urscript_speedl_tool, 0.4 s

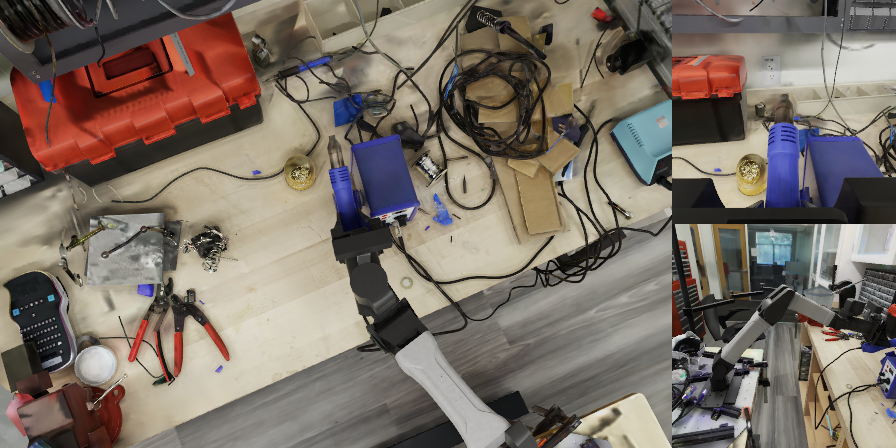R 21 993 248, -23 18 95, 97 -1 24, 32. Camera 1161, 0 97 23, 100 0 0

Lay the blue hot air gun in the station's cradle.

speedl(in_tool([-0.059, 0.013, 0.020, 0.03, -0.04, 0.00]), a=5)
rq_move(255)
